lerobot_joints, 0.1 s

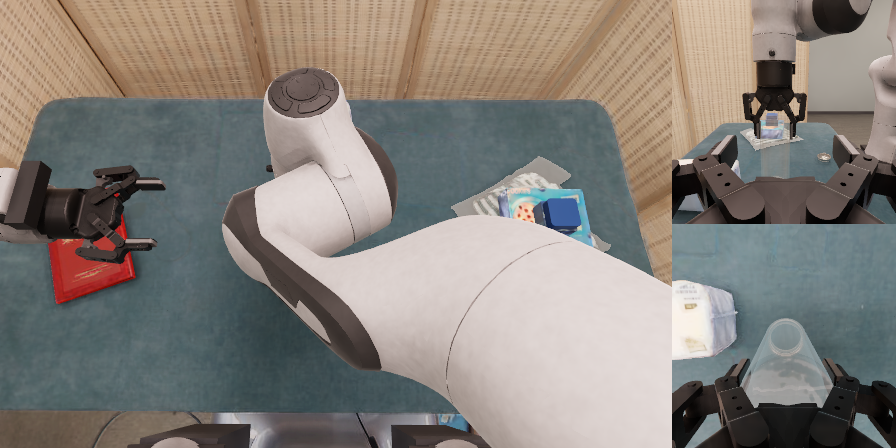R joints 4 -3 27 -136 3 134 76, 421 12 202, 1 2 -100, -100 2 -1, 64. L joints 5 14 30 -134 -64 67 109, 395 238 276, 1 -100 0, -100 -1 0, 85. Camera 154 -24 860, 36 -1 -93, 1 -100 1
{"right_j1.pos": 4.4, "right_j2.pos": -3.0, "right_j3.pos": 26.9, "right_j4.pos": -136.0, "right_j5.pos": 3.1, "right_j6.pos": 134.4, "right_j7.pos": 75.6, "right_grip.pos": 75, "left_j1.pos": 5.1, "left_j2.pos": 14.2, "left_j3.pos": 30.2, "left_j4.pos": -134.2, "left_j5.pos": -63.7, "left_j6.pos": 66.7, "left_j7.pos": 109.1, "left_grip.pos": 100}

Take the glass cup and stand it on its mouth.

{"right_j1.pos": 4.4, "right_j2.pos": 1.4, "right_j3.pos": 27.3, "right_j4.pos": -136.3, "right_j5.pos": -1.0, "right_j6.pos": 137.5, "right_j7.pos": 76.9, "right_grip.pos": 28, "left_j1.pos": 5.1, "left_j2.pos": 14.2, "left_j3.pos": 30.2, "left_j4.pos": -134.2, "left_j5.pos": -63.7, "left_j6.pos": 66.7, "left_j7.pos": 109.1, "left_grip.pos": 100}
